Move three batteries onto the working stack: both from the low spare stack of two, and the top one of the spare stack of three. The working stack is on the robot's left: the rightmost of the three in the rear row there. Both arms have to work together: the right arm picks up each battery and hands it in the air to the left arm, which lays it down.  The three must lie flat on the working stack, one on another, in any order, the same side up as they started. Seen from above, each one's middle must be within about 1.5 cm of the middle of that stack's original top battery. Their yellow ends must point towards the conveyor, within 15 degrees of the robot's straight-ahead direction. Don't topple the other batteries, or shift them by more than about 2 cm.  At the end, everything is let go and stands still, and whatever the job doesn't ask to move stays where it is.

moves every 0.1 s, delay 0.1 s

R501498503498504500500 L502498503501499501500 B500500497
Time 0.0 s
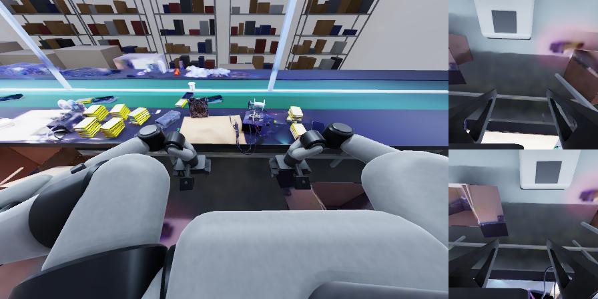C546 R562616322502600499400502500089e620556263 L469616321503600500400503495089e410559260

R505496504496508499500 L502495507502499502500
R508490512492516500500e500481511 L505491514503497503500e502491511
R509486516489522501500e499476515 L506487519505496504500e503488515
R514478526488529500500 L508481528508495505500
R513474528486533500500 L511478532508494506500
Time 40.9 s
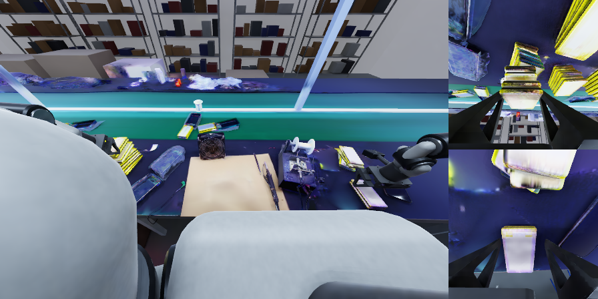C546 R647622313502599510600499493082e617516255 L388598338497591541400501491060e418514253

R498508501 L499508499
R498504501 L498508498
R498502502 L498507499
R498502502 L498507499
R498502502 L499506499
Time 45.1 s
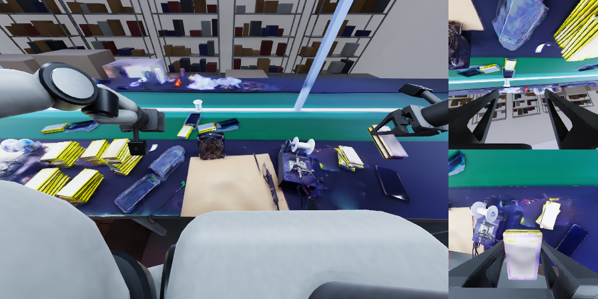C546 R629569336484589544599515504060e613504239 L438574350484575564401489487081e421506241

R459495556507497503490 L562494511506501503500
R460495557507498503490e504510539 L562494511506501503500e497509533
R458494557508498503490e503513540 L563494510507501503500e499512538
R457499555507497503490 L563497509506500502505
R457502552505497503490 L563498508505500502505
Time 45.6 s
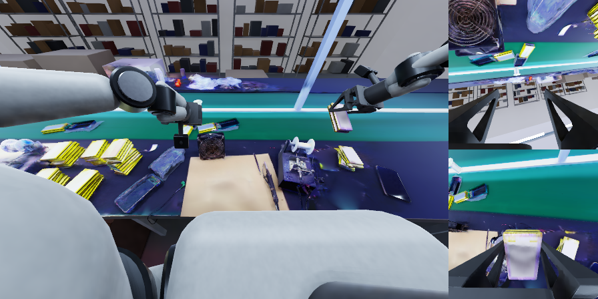C546 R609566364478581555598519511060e613508258 L467568356478564573403485484082e421510256

R459495557507498503490 L565498509506501502500
R455489559509497503490 L566496509506502503500
R451490554509497503490 L564496509506502503500
R448493549507497503490 L562495511507501503500e538506551
R441489537507497503490 L562495511507500503500e545502547
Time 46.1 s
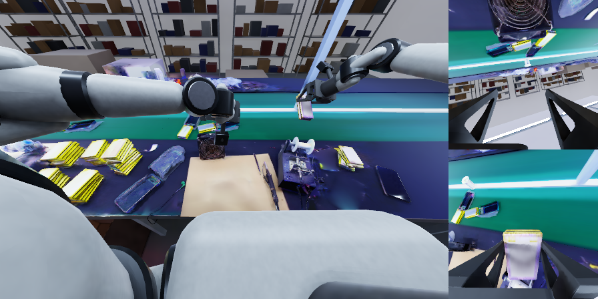C546 R589568390473574562596522516060e607514279 L498566361475554580403481482085e431516281

R435483527508498503490 L564492510507501504500
R431480509506498503490 L564491510507501503500
R430478499505498502490 L561493510507500503500
R438478491505497501490 L554492509506500502500e553493521
R446477490505498501490 L549494506505501502500e550488512
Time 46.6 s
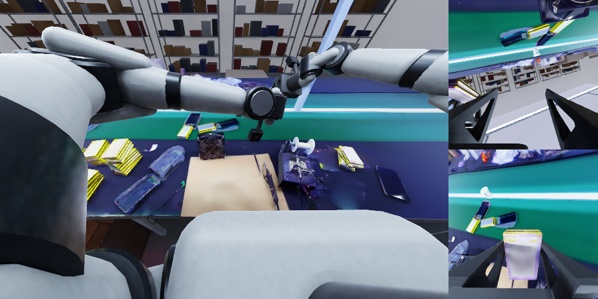C546 R558563397469567567595524520060e600517288 L526563367471543585405477479085e453519300

R458480491504499501490e486480498 L539493505505501502500
R466481494504500501490 L532498503503501502500
R474479497504499501490 L520500502502500502505e526490500
R481479500504499501490 L514499503502500501505e523485496
R491486500 L508498502
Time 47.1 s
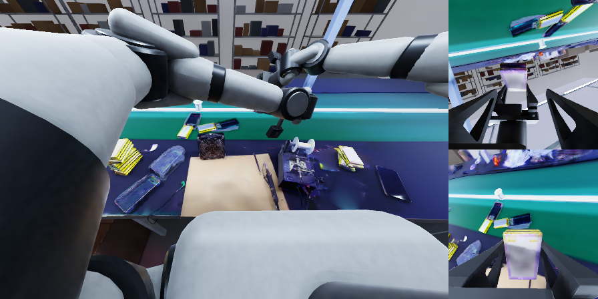C546 R540559392466564569594525523060e595511289 L541560369469536588406475477088e470515304

R496490501 L506499501
R499492501 L502502501
R498491501 L501502501
R498491501 L501502501
R498491501 L501502501
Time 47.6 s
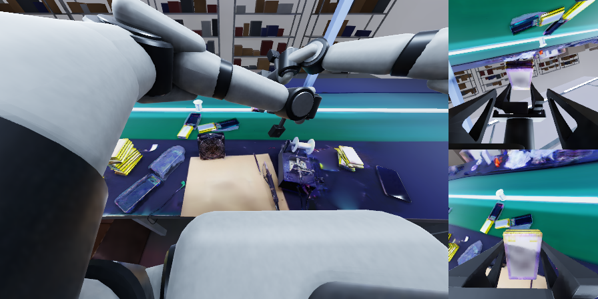C546 R539558392466564569594525523060e594510288 L543560369469535588406475477089e473513303

R499493501
R499495501
R499497501
R499498501
hold
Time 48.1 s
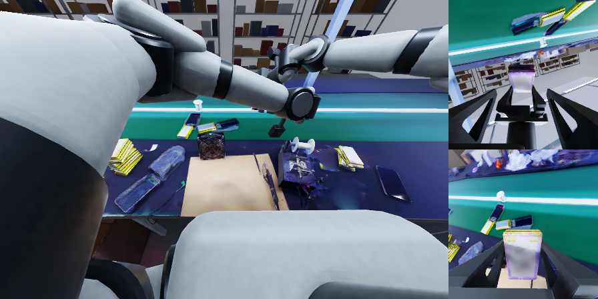C546 R538557392466563570594525523060e594509288 L543560369469535588406475477089e473513303

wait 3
L498504507
L495507514
L492510522501499500500e507497498
L490513526e509497498
L493507520
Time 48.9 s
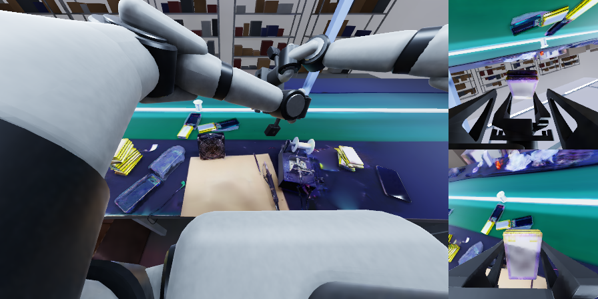C546 R538556393466563570594525523060e594509288 L540564376469535588406475477089e474513303

L497503514
L500502506500500500460
L501502502500500500460e503498499
L501501499500500500460e503497499
L502499499500500500460
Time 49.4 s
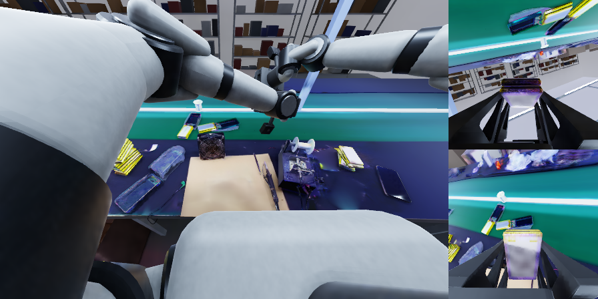C546 R538556393466563570594525523060e594509288 L539565381468535588406475476060e476513303

L501499499500500500460
L501499499500500500460
hold
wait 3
R500500499500500500526
R500500499500500500526
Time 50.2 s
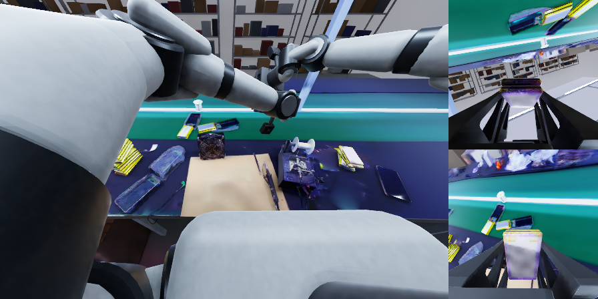C546 R538556393466563570594525523061e594509288 L539565381468535588406475476060e476513302

R500500500500500500523
R501504499499500499506 L499498501
R501505499 L499497502
R501503499 L500498502
R500502500 L501498501
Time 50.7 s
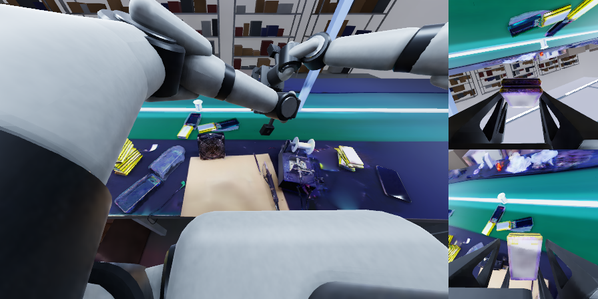C546 R538555393466562571594525524084e594509288 L539567380468536588406474476060e476513302

R502497497 L499505497
R504492493 L498512494
R512480489 L482515489497501498490
R519473485 L466514486493501497490e472487489
R535477490e509483474 L442505489489499496490e454478479
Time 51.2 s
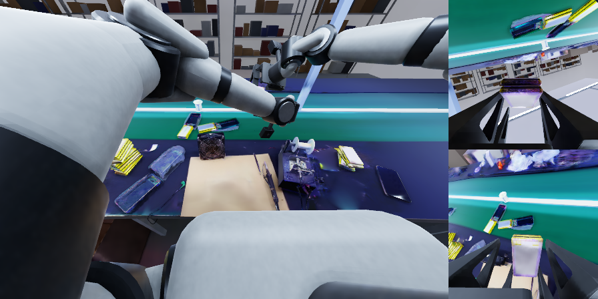C546 R539551390466563570594524524085e595506285 L537570377472538588405476480060e472512301

R543487493e510487475 L430492492489498494490
R542494495 L426486492489498493490
R536496497 L428489490488499493490
R524498498 L429492489489499493490
R518498498 L428492488490499493490e451496452
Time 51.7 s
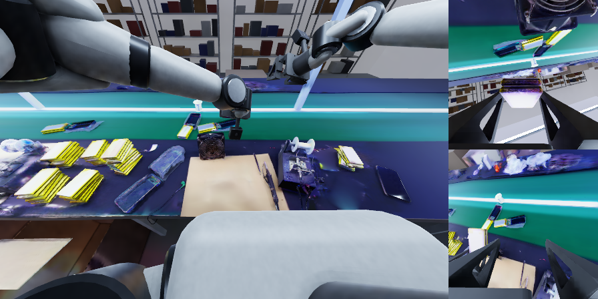C546 R555545387466563570594524524085e599502276 L504569370476559577403480485060e447503285

R509499499 L429495486490499494490e457500452
R505499499 L428499485490499494490
R502500499 L429504483491498494490
R502500499 L430502483493498494490
R502500500 L428502484493498495490
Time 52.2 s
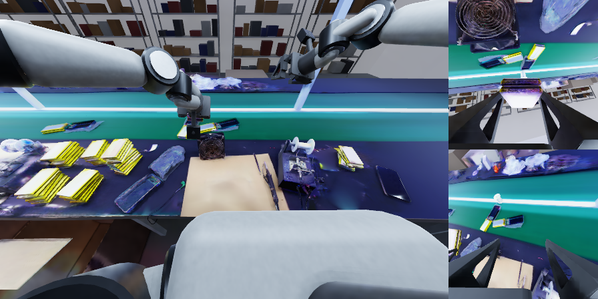C546 R558545387466563570594524523085e600502275 L471569362483573566401487489060e430501263

R503500500 L426501485493498496490
R502500500e496496498 L428502484493498496490
R502500500e496495497 L430502484493499495490e489508478
R499497501 L430502484493499495490e489509484
R496498500 L429506483493498495490
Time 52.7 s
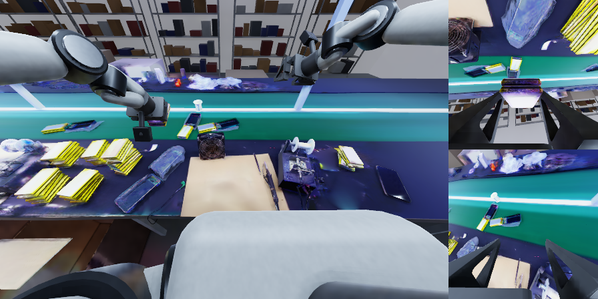C546 R561546386468564570595523522085e599501274 L437569354488582556401492491060e424503249

R497499500 L430514479492498495490
L434514481492499495490
L442513484494499495490
L449516486495499496490
L460519487495500496490
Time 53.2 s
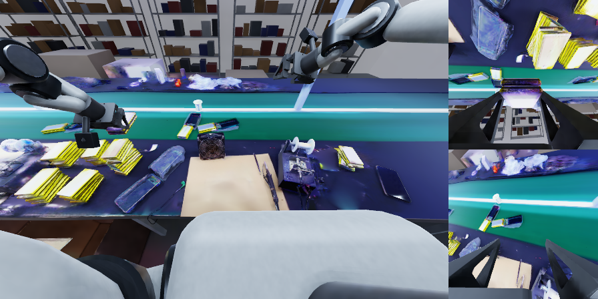C546 R560544387467563570594524523085e599500274 L402575345494589545400497491060e421506248

R501502500 L467517489496500497490
L480512494498500497490
L488508498
L497504501
L500501502
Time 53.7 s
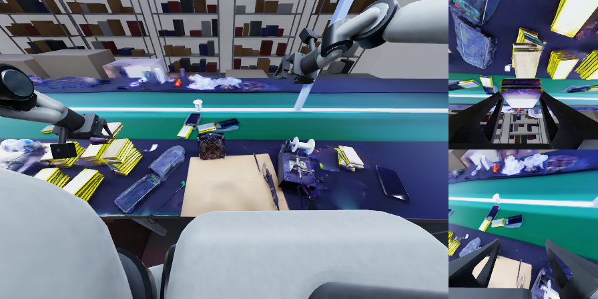C546 R560545387467563570594524523085e599500274 L390580341495591541400499491060e420509251

L501500502
L501500502
L501500502
L501500502
hold
hold
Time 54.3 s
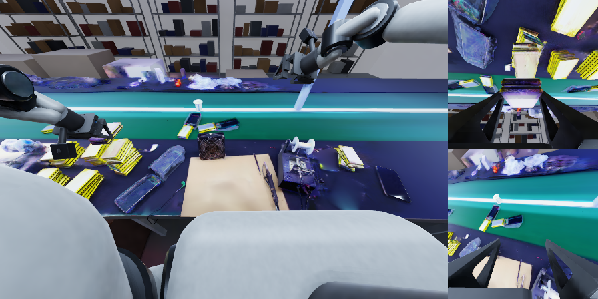C546 R560545387467563570594524523085e599500274 L390580341496591541400500491060e420509251

hold
L498506498
L495513496
L493524492
L491531490
L492526490
L494520492
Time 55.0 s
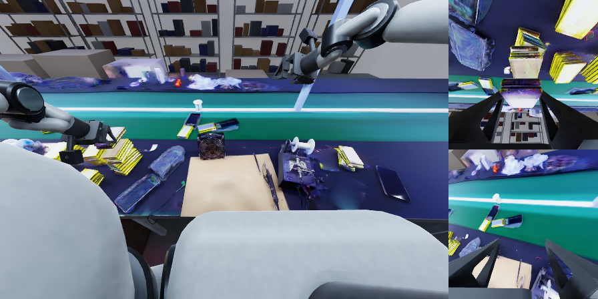C546 R560545387467563570594524523085e599500274 L389590340497591542400501492060e419511252

L497510496
L498505497
L498506496
L498507497
L498507496
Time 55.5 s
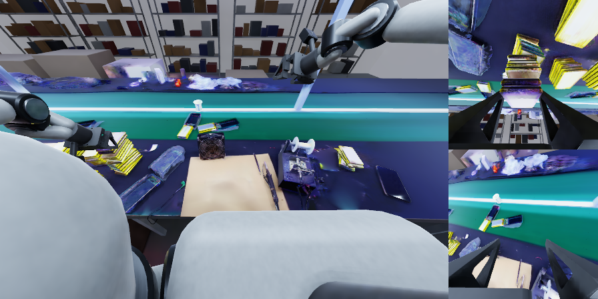C546 R560545387467563570594524523085e599500274 L389592340497591542400501492060e419512253

L498507497
L498507497e496504497
L498507497e495504497
L498507493
L496507492
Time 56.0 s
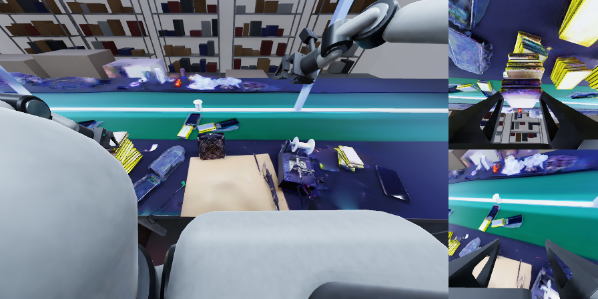C546 R560545387467563570594524523085e599500274 L389594340499590543400503492060e418513253

L497502496
L497502496
L497502496
L498502497
L500502498
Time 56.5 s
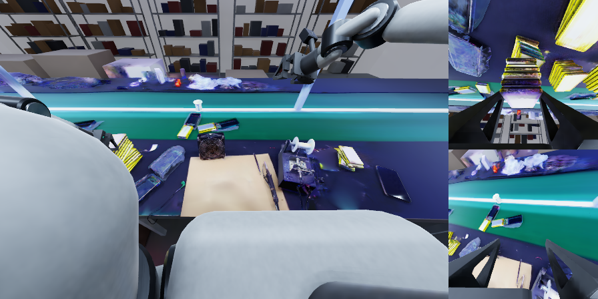C546 R560545387467563570594524523085e599500274 L388594339498591542400501491060e418513252

L501502499
hold
hold
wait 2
L501500500500500499523
L500500500500500499523
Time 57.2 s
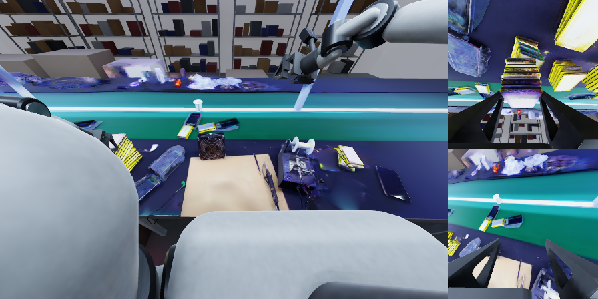C546 R560545387467563570594524523085e599500274 L388594339497591542400501491060e418513252

L500501499500500499520
L500501499
hold
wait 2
L500493499
L500487498
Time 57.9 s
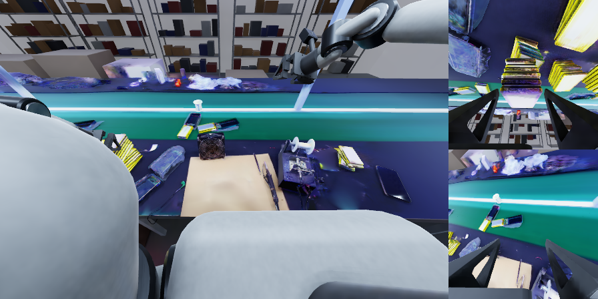C546 R560545387467563570594524523085e599500274 L388594339497591542400501491081e418513252

L501474497
L504463498
L506461502
L507467502
L508478501
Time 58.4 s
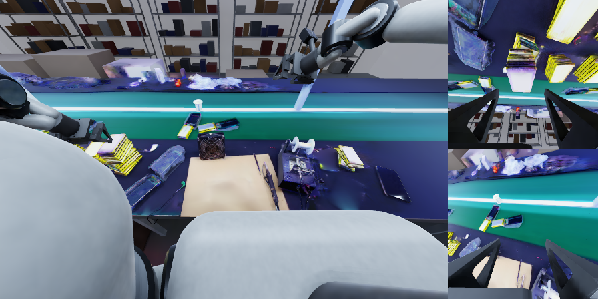C546 R560545387467563570594524523085e599500274 L388580338496591542401501490081e419509248

L507484502
L505491501
L504496501
L503499501
L502499501
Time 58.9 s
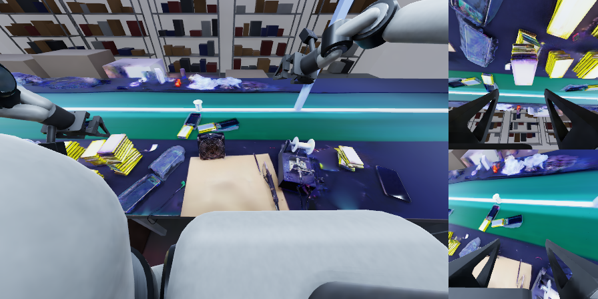C546 R560545387467563570594524523085e599500274 L390576338496591542400500491081e419508247

L502499501
L503499501
L502499501
hold
hold
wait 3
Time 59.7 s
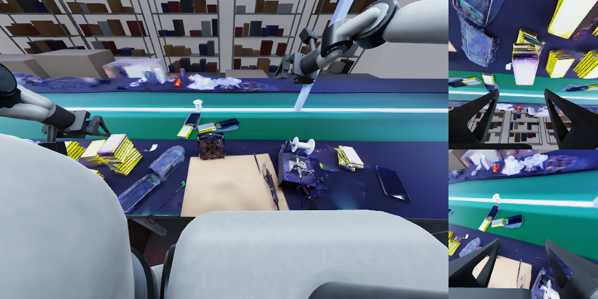C546 R560545387467563570594524523085e599500274 L390576338497591542400501491081e419508247

hold
hold
hold
hold
hold
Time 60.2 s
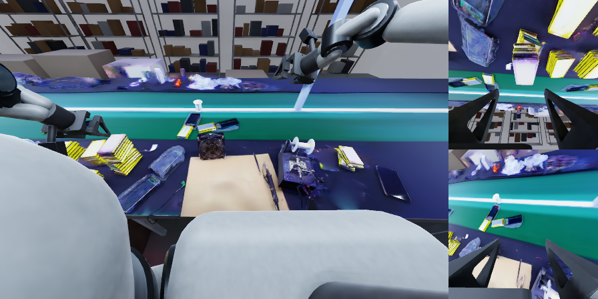C546 R560545387467563570594524523085e599500274 L390576338497591542400501491081e419508247

hold
hold
hold
hold
hold
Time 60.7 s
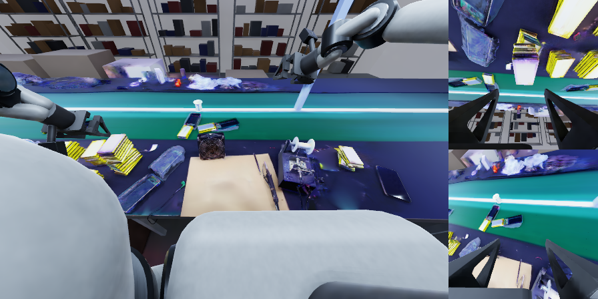C546 R560545387467563570594524523085e599500274 L390576338497591542400501491081e419508247

done
